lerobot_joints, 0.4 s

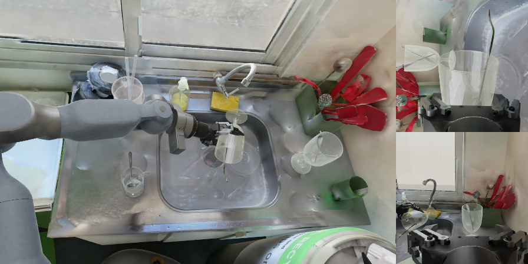R joints -122 53 120 120 65 -34 -55, 303 -453 273, 89 37 -27, 38 -92 1, 103. L joints 144 54 -94 -90 2 -19 2, 560 -100 72, 27 -86 -43, -17 39 -90, 85. Camera 142 59 863, 45 -4 -89, 26 -95 18
{"right_j1.pos": -122.1, "right_j2.pos": 53.2, "right_j3.pos": 120.3, "right_j4.pos": 119.8, "right_j5.pos": 65.2, "right_j6.pos": -33.6, "right_j7.pos": -54.6, "right_grip.pos": 100, "left_j1.pos": 144.4, "left_j2.pos": 53.6, "left_j3.pos": -94.1, "left_j4.pos": -90.2, "left_j5.pos": 1.5, "left_j6.pos": -18.8, "left_j7.pos": 1.7, "left_grip.pos": 82}

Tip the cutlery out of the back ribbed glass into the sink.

{"right_j1.pos": -122.1, "right_j2.pos": 53.2, "right_j3.pos": 120.3, "right_j4.pos": 119.8, "right_j5.pos": 65.2, "right_j6.pos": -33.6, "right_j7.pos": -54.6, "right_grip.pos": 100, "left_j1.pos": 143.4, "left_j2.pos": 54.4, "left_j3.pos": -92.0, "left_j4.pos": -89.9, "left_j5.pos": 24.0, "left_j6.pos": -17.0, "left_j7.pos": -6.9, "left_grip.pos": 63}
